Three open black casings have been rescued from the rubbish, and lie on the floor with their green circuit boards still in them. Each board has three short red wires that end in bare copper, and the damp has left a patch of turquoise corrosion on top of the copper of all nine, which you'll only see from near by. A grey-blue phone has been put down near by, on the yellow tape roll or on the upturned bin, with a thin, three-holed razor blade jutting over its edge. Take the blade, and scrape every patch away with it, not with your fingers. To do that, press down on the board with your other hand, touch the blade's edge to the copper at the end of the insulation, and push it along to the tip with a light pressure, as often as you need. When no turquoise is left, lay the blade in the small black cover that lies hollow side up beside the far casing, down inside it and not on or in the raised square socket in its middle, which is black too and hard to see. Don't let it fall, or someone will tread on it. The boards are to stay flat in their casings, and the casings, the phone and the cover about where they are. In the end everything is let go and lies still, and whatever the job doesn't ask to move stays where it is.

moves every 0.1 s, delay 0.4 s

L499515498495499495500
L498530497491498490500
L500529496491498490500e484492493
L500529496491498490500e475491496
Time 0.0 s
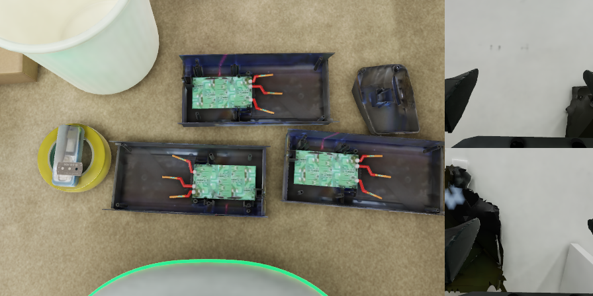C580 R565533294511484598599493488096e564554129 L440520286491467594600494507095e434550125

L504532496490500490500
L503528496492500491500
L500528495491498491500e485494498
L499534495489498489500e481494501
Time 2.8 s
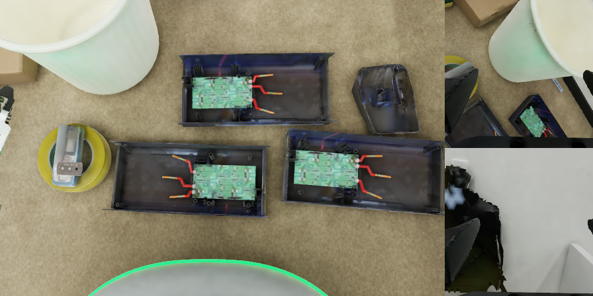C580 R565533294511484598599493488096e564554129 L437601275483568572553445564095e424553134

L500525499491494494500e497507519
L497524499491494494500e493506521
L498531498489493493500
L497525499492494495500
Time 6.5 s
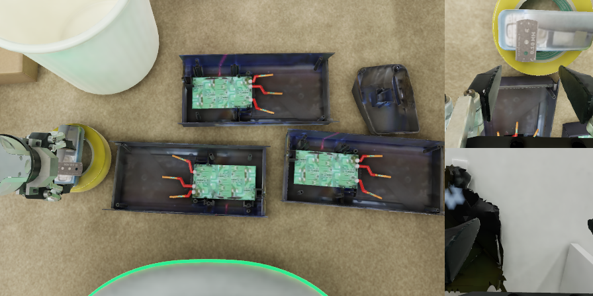C580 R565533294511484598599493488096e564554129 L434654269500600509504491600046e419561174

L500506499
L501505499
L502506500e497499505
L502508500e497498506
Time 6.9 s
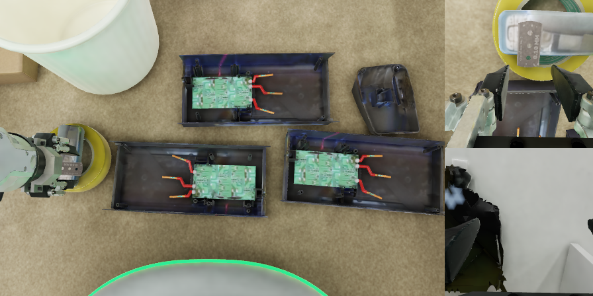C580 R565533294511484598599493488096e564554129 L433658269500600507504493600040e418560176

L499508500
L499504500
hold
hold
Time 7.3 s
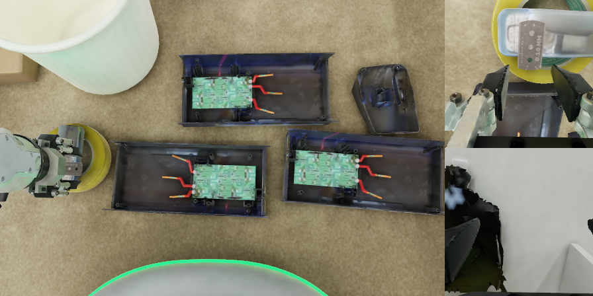C580 R565533294511484598599493488096e564554129 L434660269501600507504493600040e418560177

hold
hold
L501500500499501500460
L501500500499501500460
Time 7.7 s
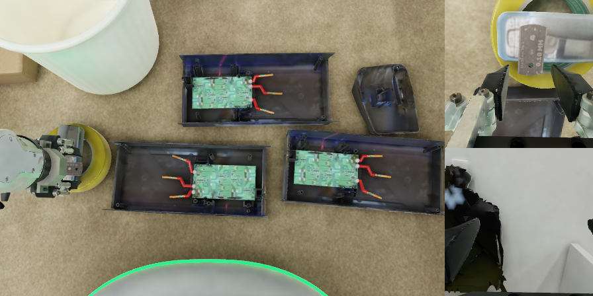C580 R565533294511484598599493488096e564554129 L433661269500600507504493600040e417560178

L501500500500500500471
L500501499500500500478
L500501499500500500478
L500501499500500500478
hold
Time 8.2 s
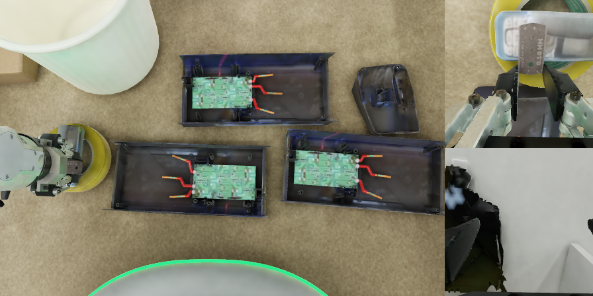C580 R565533294511484598599493488096e564554129 L434661270501600507504493600022e417560178

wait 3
R492509498498495498460 L500496500
R484518496497490497460 L500492500
R483524495496488496460e551487497 L502485499501508500490
R484526496496487495472e557486501 L503481499503515500490
R480525495496486494483 L508481498503519500490
R480526495495487495492 L513482496503519500490
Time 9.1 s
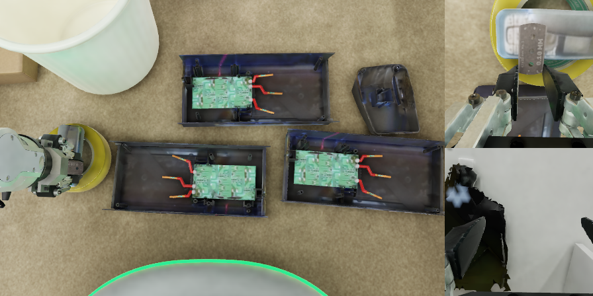C580 R561535293503486599600492495067e570553129 L434660269501600507505493600022e416560177

R482525495496488496500 L513487496504519500490
R483524495496488496500 L510492496505519499490e479489493
R483525495496488495500e526492508 L507496496505519499490e479488494
R483524496496487495500 L506496496505518500490
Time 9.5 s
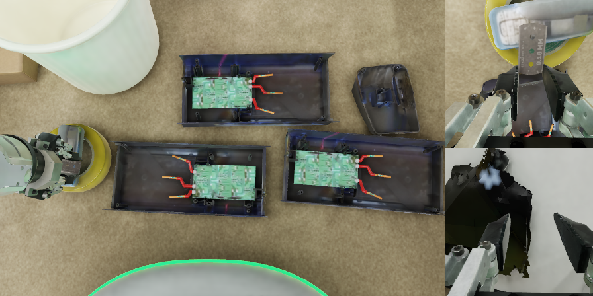C580 R554545292484492598598486514039e585548129 L437652269503599511528489595022e411557175

R482525496496487496500 L508496496505518500490
R483523496496488496500 L510497496505519500490
R482524495496488496500 L509497496506519499490
R482523496497487496500 L510497495506518499490
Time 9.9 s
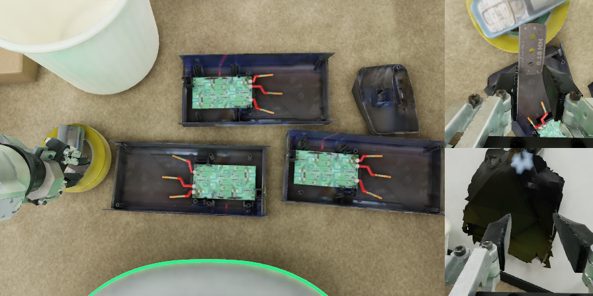C580 R546554290467499594593482533039e594545131 L441650268508598517552481583022e404553173

R482524496497487496500 L509497494505518500490
R483524496496488495500 L512497495505519500490
R483523496496488495500 L511497496505519499490
R482523496496487496500 L511497496505518499490
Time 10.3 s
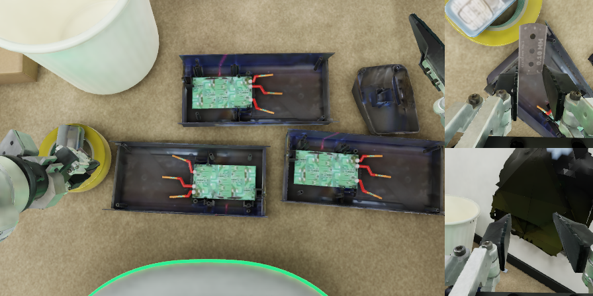C580 R537564288448506585583479552039e602544138 L445648266516596523574473562022e397549171

R483524497496487496500 L510497497505518500490e479481513
R483523497497488496500 L513497498506518500490e478480518
R483522497497488496500 L511497498506519500490
R482523496496488496500 L512497497505519499490
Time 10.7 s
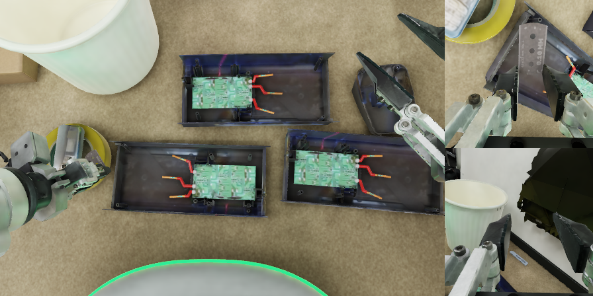C580 R531572286436513575572478565039e607544145 L449648264522594524586469541022e392544172

R483523497496488495500 L510497498507518500490
R483523496496487495500 L509498499508517500490e486483515
R483523497497487496500 L511499496508517500490e486482517
R483524498497488496500 L509498498509517501490
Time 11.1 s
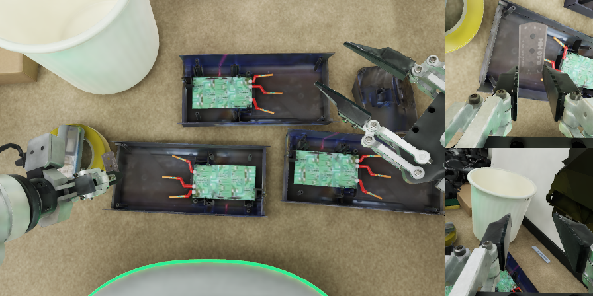C580 R523581284424521562558478578039e609545154 L455646263531592525592465514022e386538177

R483524497496488496500 L510498497509517500490
R482522497496488496500 L510498497509517500490
R482522498497488496500 L509499498509516500490
R481523497496488496500 L509499499509516500490e495491512
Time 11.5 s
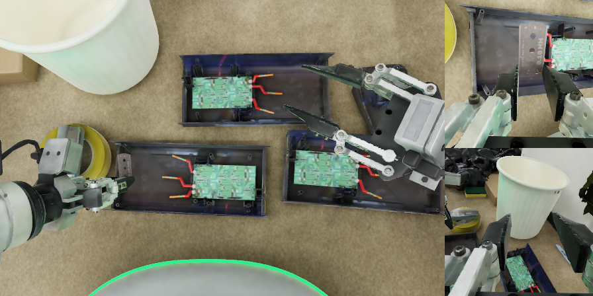C580 R515592281415529544539480590039e609547167 L460646261539588528592464483022e382533181

R482523496496488496500 L510500498509516500490e496492513
R483522496497487496500 L509500499509517500490
R484523494497487496500 L510500498509517500490
R484524493496488496500 L509499499509516500490
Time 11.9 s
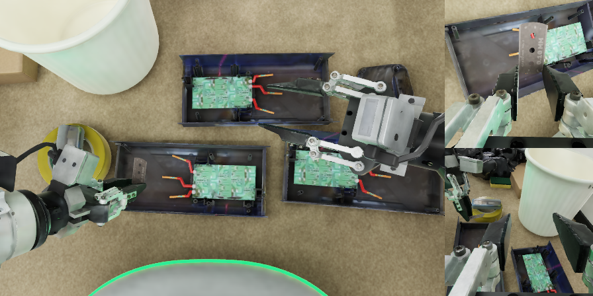C580 R507601279411537526521483596039e606550178 L465645260547583529584468457022e380530184

R485526489496488496500 L510499498509516500490
R485527487496488496500 L510499499509516500490
R486529485496488496500 L511499499509516500490
R486529483496487496500 L512499500510516500490
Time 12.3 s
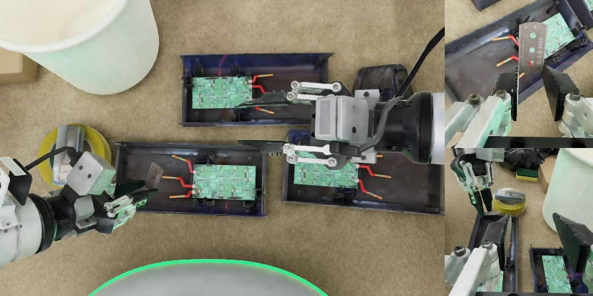C580 R502609276410542510505487599039e601552189 L469645259554580527572473436022e380529187

R488527484496488496500 L511499499509515500490
R490522487497491497500 L509499499507513500490
R493518489498493498500 L506499501505510500490
R496511493499496498500 L503500503503505500490
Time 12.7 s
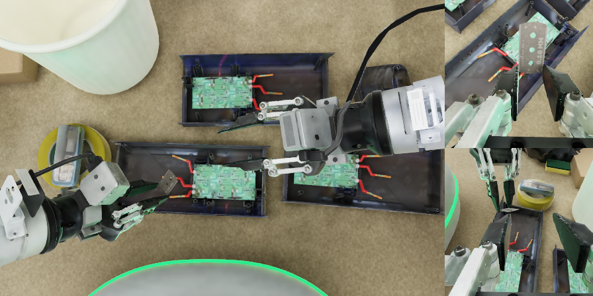C580 R496620270412547491486493599039e594553198 L474644257560576525555483418022e380529191

R496509495499496498500e497496513 L502500502503505500490
R496509495499496499500e497495515 L503499501503506500490
R497510495499496499500 L503499502503505500490
R497508495499497499500 L503499502503504500490
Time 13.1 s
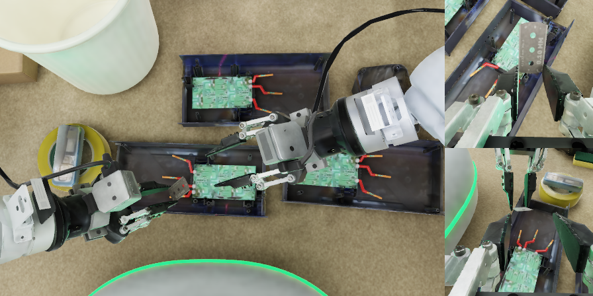C580 R493628265415549481476496597039e589553205 L477644257564574521542489410022e381529193

R497506495499497499500 L502500501503503500490
R497506495499497499500 L502499501502503500490
R497506496499497499500e497495512 L502499501502504500490
R497506496499497499500e498494513 L502499502503504500490
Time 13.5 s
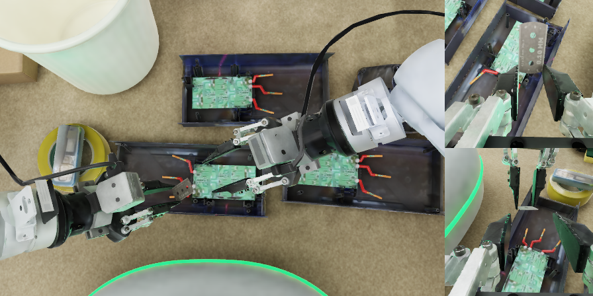C580 R491631263417550476471498596039e587552209 L479644256566573519535492407022e382530194

R500505498 L500500503
R501503499 L499500502
L499499502
L500499502
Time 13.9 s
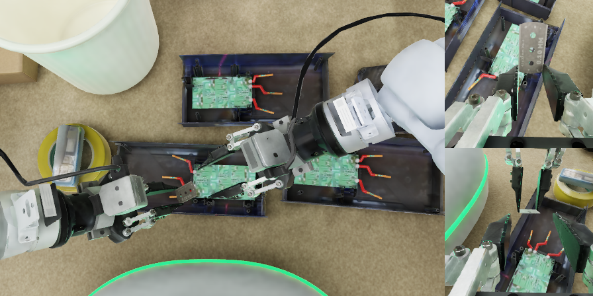C580 R490633262418550472467500594039e585552211 L480644256567572518531495405022e382530195

L500499502
L499499502
hold
hold
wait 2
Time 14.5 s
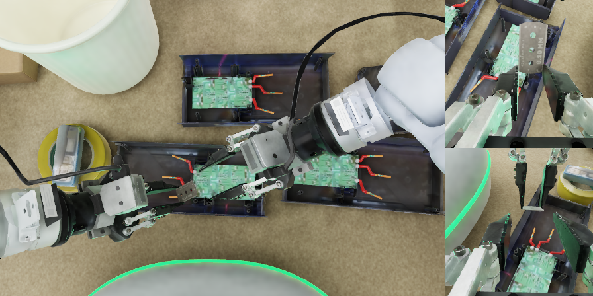C580 R490633261419551471467500594039e585551213 L480644256567572518530496405022e382530195

R495503499
R491505498500500502500
R490506496
R495505498
R496504498
R496504498e502498503
R495504497e502497503
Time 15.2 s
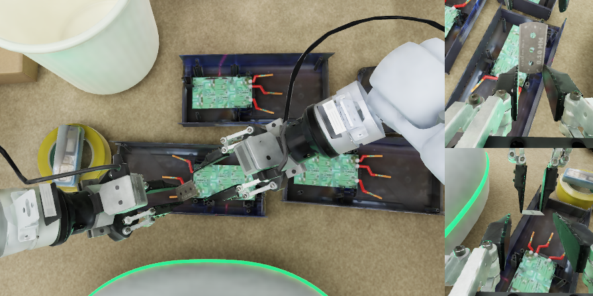C580 R487635261418549471467499594039e583551213 L479644256567572518530496405022e382530195

R496505496
R496505497
R497503498
R499501499
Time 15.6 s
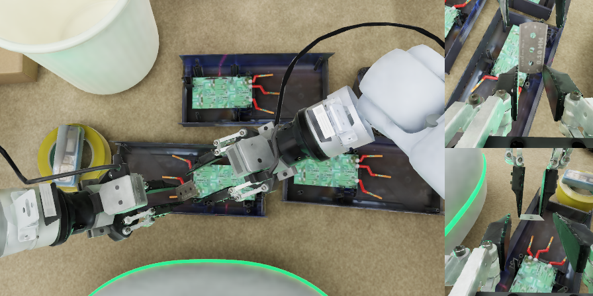C580 R485636260418549471467499594039e582551214 L479644256567572518530496405022e382530195

hold
hold
R501501499500501500462
R501501499500501500462
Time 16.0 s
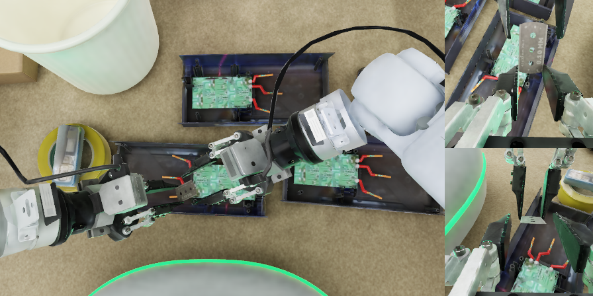C580 R484637260418549471467499594039e581551215 L479644256567572518530496405022e382530195

R501501499500500500473
R501501500500500500479
R501501500500500500479
R501501499500500500479
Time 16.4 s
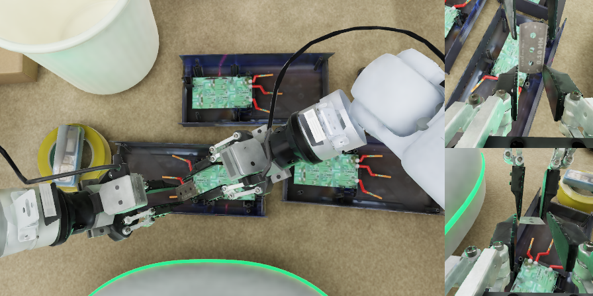C580 R484637260418549472467499594022e581551214 L479644256567572518530496405022e382530195

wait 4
L500500500500500500518
L500500500500500500518
L500500500500500500516
L500500500500500500505
R499498501
R500499501
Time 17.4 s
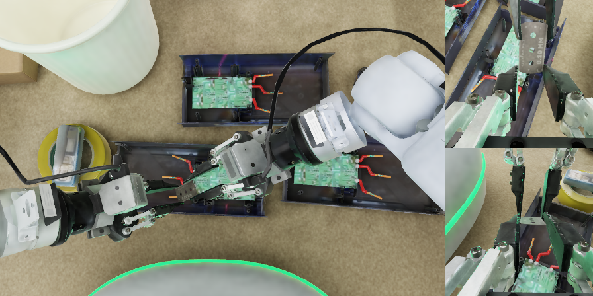C580 R484637259418549472467499594022e581552214 L479644256567572518530496405036e382530195

R500499501
R499499501485509494490
R499499501469518488490
R499499500464521487490 L501498499498497499500
R498499499464521488490 L502495499496493498500
R497498499464521488490 L503494498496492498500
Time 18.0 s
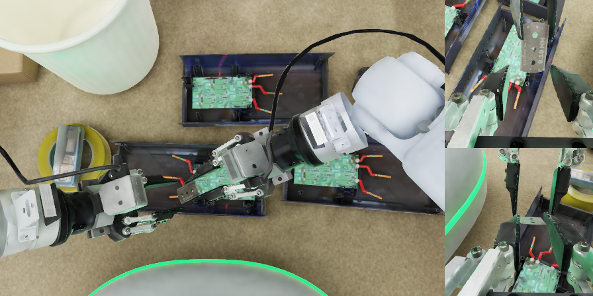C580 R484638260418550472477516596022e581552214 L479644256567572518530496405039e382529195

R497499499464521488490 L503494497496492498500
R497499499464521487490 L503494498496492498500
R497499500464522487490e511490511 L503494497496493499500
R497498500464522488490e528454553 L503494496496493499500
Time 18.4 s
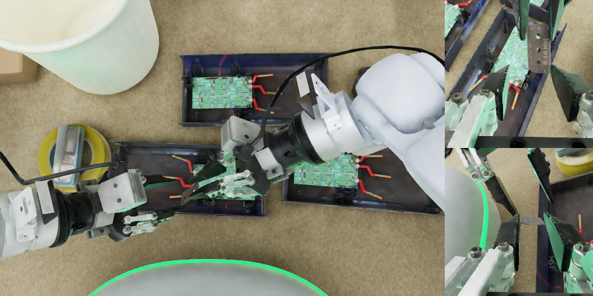C580 R485638260419550470513565575022e581553213 L480642256567572521538491408039e382529194

R505504495461520484490e522429581 L503494497496492498500
R512510493468514484490e514439568 L502497497497495499500
R520517493475511485490e509452552 L501500497
R527521496483507486490e507465535
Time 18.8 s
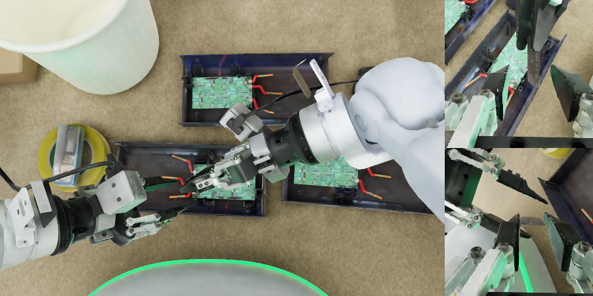C580 R481635261415545472534587536022e582548218 L481640256566572524548485414039e381529192

R526519496491503489490e505479519
R514510497498499495490
R502501498
hold
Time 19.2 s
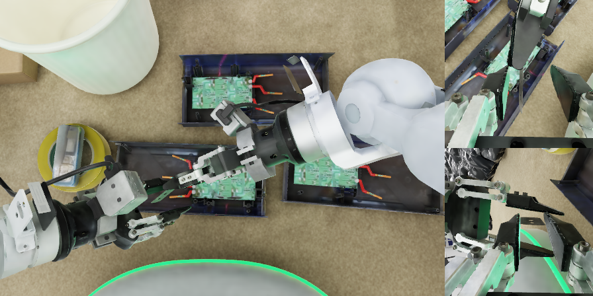C580 R481635260416545471544589511022e585539229 L481639256565572524550483415039e380529191

hold
hold
L500500500500500500461
L500500500500500500461
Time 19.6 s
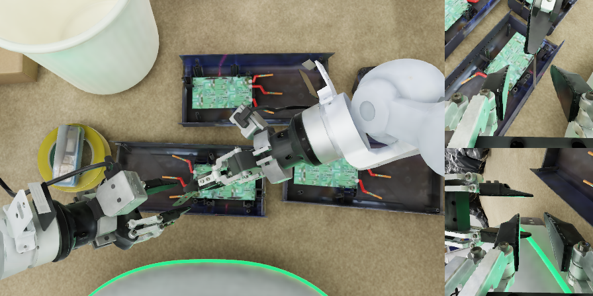C580 R485638259418548470548587509022e586535232 L481639255565572524550483415039e380529190

L500500500500500500472
L500500500500500500492
hold
hold
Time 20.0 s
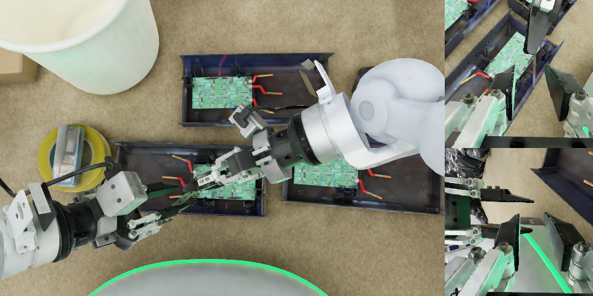C580 R485638259418548470548587509022e586535233 L482639255565572524550483415004e380529190

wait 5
R500500499500500500522
R500500500500500500522
R500500500500500500519
R500500501501500500506 L502498499
L502498499
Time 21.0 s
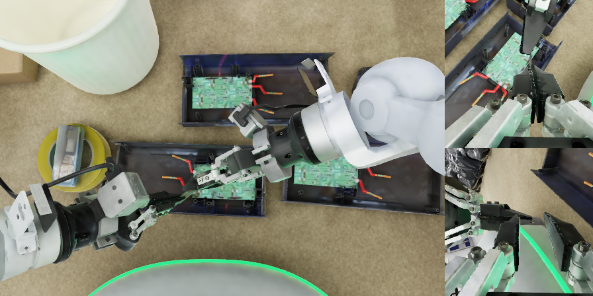C580 R485638259418548470548587509024e586535233 L482639255565572524550483415000e380529190

L502499499
hold
hold
hold
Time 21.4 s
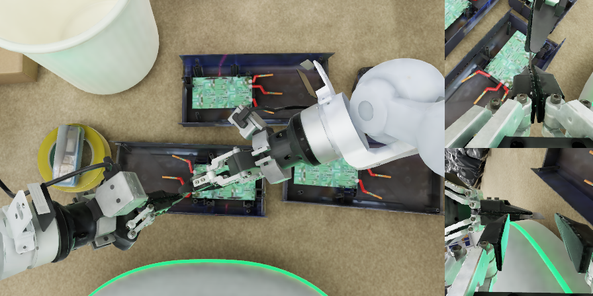C580 R485638259418548469548587510043e589534231 L481639255565572524551483415000e380529190

R506497503502506494500
R512494506504511488500
R512485503504512488500
R511484503504512489500e536475495
R511491502504512489500e527477498 L497505503497494502500
R511500498504510488500 L496509506494487503500
R509510496504511488500 L500509506493485503500
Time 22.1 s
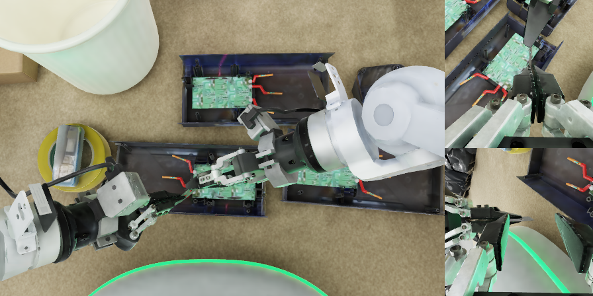C580 R490638262424562483562578506043e598531229 L482639255566571524550483415000e380529190

R508516496504511488500 L502509505493486503500
R506521495503511488500 L502508506493486502500
R507525497503512488500 L501508507493485502500
R505527497503512489500 L501509506492485503500
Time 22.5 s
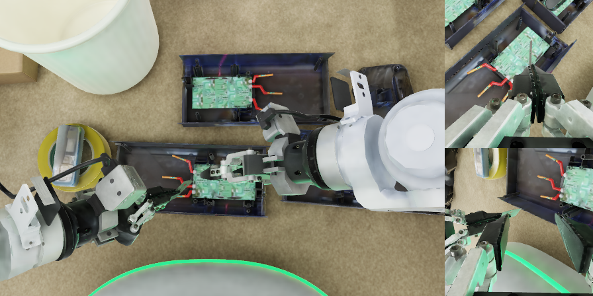C580 R496639264435576501576565498043e606526226 L479642257558576529563480425000e381531189

R504527495503512489500 L502508506492485503500
R505527496503511488500 L502507507493486503500
R504524496503509490500 L501507506494487502500
R502518497502507493500e486518492 L501505504496490501500
